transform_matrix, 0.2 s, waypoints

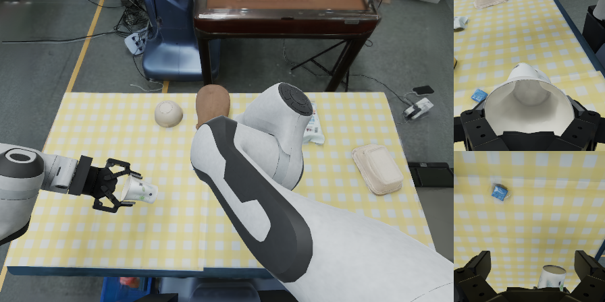R 449 -20 265, 0 47 -88, -100 0 0, 85. L 407 198 195, -10 -81 -58, -98 18 -8, 67. Camera 228 -60 867, 40 -1 -92, -3 -100 0
right matrix: -0.004 -1.000 -0.002 0.449 -0.881 0.003 0.473 -0.020 -0.473 0.004 -0.881 0.265; gripper: 0.085
left matrix: -0.172 -0.980 -0.096 0.407 -0.563 0.178 -0.807 0.198 0.808 -0.084 -0.583 0.195; gripper: 0.067

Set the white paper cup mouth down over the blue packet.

right matrix: -0.007 -1.000 -0.004 0.462 -0.861 0.004 0.508 0.001 -0.508 0.008 -0.861 0.257
left matrix: -0.148 -0.985 -0.092 0.426 -0.496 0.154 -0.855 0.202 0.856 -0.081 -0.511 0.194; gripper: 0.066
